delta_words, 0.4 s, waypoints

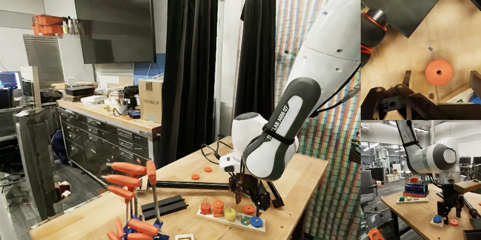R 232 484 598, 13 99 8, 60 -1 -80, 74. Camera 497, 0 26 96, 100 1 0

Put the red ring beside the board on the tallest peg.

R right 2 up 1 away 2 tipaway 0 close 1
